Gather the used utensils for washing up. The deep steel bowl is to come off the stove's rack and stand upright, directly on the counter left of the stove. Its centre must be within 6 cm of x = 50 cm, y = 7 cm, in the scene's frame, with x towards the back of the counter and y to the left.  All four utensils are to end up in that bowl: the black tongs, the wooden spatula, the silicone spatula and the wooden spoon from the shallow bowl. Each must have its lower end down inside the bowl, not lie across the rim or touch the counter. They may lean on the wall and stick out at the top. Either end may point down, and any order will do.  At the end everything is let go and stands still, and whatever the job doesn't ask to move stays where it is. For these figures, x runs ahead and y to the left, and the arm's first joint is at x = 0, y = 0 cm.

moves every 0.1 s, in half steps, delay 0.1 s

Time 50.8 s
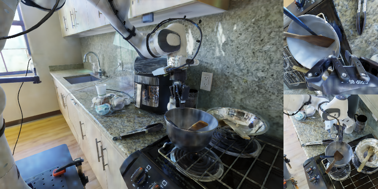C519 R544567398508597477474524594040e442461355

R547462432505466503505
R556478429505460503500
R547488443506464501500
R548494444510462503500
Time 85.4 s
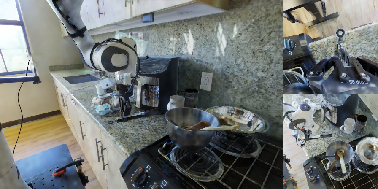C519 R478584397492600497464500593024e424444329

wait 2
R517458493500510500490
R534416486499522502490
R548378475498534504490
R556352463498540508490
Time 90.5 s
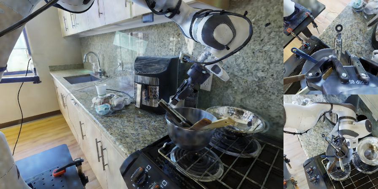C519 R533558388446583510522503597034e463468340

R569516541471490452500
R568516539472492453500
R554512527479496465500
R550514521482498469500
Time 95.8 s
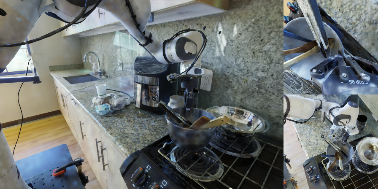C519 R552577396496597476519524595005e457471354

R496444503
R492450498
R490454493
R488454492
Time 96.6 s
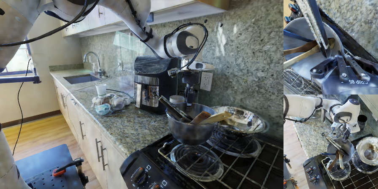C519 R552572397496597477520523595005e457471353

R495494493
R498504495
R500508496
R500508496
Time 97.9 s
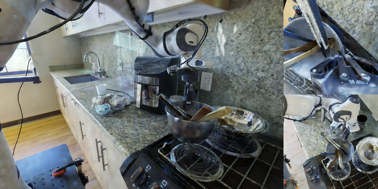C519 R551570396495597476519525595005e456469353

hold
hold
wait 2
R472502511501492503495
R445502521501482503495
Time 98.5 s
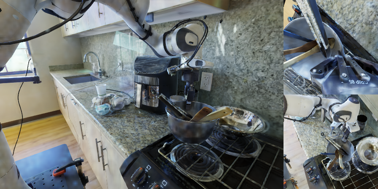C519 R551570396496597476519524595005e456469353

R422500530501478503495
R403492532502474501495
R393484531504472502495
R393480527504472504495
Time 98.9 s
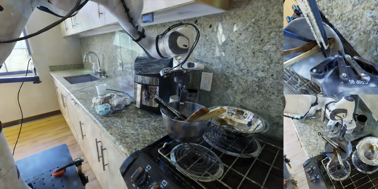C519 R543572402498597475508525597005e452467354

R391480521504472504495
R392482520504472504495
R396484520504472502495
R395484521504472502495
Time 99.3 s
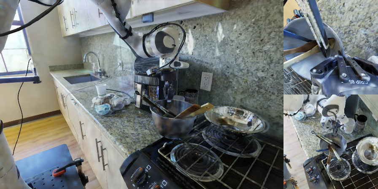C519 R529572407500597476493524597005e445460352

R394484523504472502495
R397484522503474504495
R399484523503472504495
R399482523503472504495
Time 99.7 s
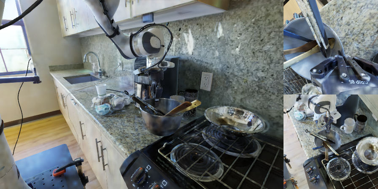C519 R515572412502597476479524595005e439456350

R403482523504472502495
R403484523504472502495
R403484523504472502495
R407486520504474502495
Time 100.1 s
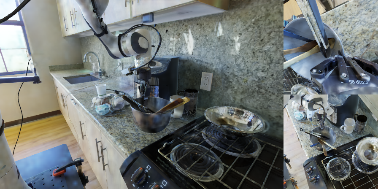C519 R501572417504597477465523591005e434453348

R411500520504476502495
R419512518504478502495
R432518515502480501495
R453526508502486501495
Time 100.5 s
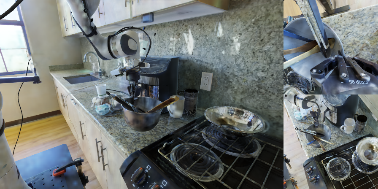C519 R489575421505597478454522586005e430451347

R472526502503492499495
R487524500
R495522502
R496520504502498501495
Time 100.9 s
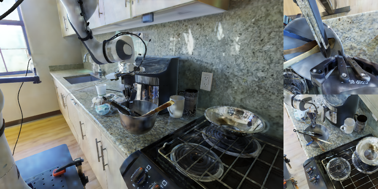C519 R484580422506597479449522583005e429452348

R497518505
R497512505
R497510505
R499510506
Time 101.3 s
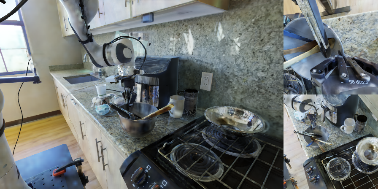C519 R483583422506598479448521583005e430452349

R499512506
R499508506
R500504504
R500504504
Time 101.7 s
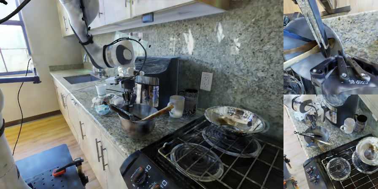C519 R483584422506598479448521583005e430453350

R500504504
R500504504
R498502504
R498502504
R498502504
R498502504
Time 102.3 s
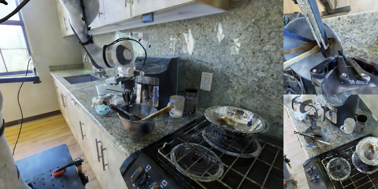C519 R483584422506598479448521583005e430453350

R498502504
R498502504
hold
hold
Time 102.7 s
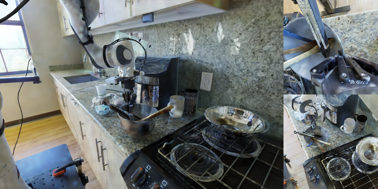C519 R484584422506598479449521583005e431453350

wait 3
R499502502500500500527
R499502502500500500528
R500502500500500500525
R501502498498502499515
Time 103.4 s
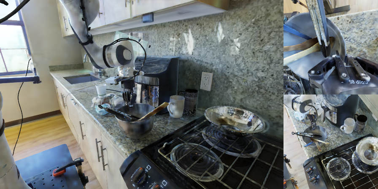C519 R483585423506598480448521583021e430453350

R502502496498502499506
R502500496
R504498497
R504498497
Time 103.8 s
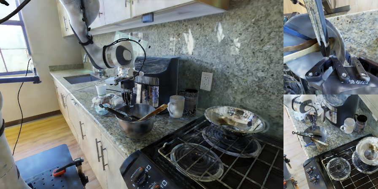C519 R483585423506598480449521583032e430453350

R504498497
R504498497
R504498497
R504498497
R499454506
R494412517
R490370524
R483346525
R479380514
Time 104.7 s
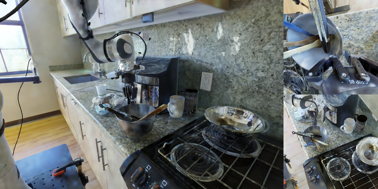C519 R485575426507597479450522583032e429452348

R478426504
R479470496
R481496493499498506500
R484502496499498506500
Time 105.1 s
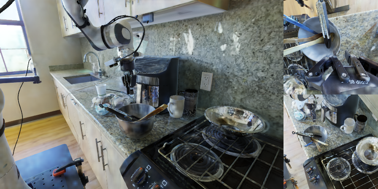C519 R484563427508597479450522583032e426449344

R488502496
R495500497
hold
hold
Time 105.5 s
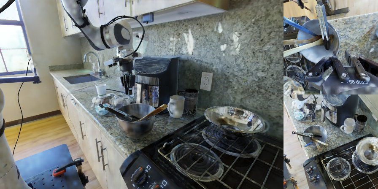C519 R482563427507597478449522583032e426449344

hold
hold
hold
hold
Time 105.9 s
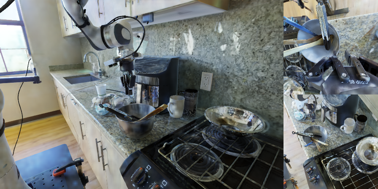C519 R482563427506597478448522583032e426449344

hold
hold
hold
hold
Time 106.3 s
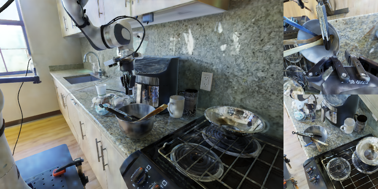C519 R482563427506597478448522583032e426449344

hold
hold
hold
hold
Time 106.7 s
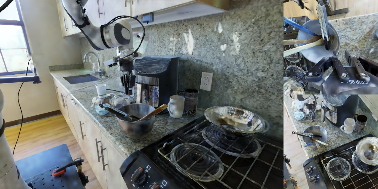C519 R482563427506597479448521583032e426449344

hold
hold
hold
hold
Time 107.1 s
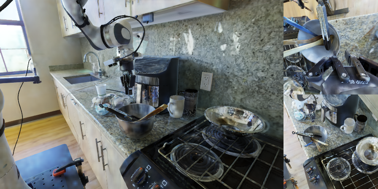C519 R482563427506597479448521583032e426449344

done
